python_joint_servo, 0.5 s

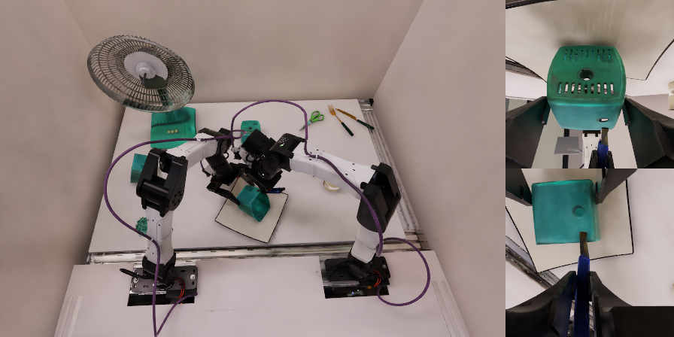R joints 50 101 90 -59 0 0, 237 -20 158, 21 26 -94, 77 -63 0, 13. L joints -27 117 85 -64 28 -79, 265 51 83, -28 -37 -88, 80 -60 0, 77. Camera -210 42 964, 55 -3 -84, -5 -100 0
right.servo_j([0.878, 1.769, 1.566, -1.034, 0.006, -0.002])
right.gripper.move(0.013)
left.servo_j([-0.466, 2.040, 1.487, -1.113, 0.488, -1.375])
left.gripper.move(0.077)

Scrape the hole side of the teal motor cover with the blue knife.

right.servo_j([0.855, 1.773, 1.565, -1.040, 0.003, -0.006])
right.gripper.move(0.000)
left.gripper.move(0.055)
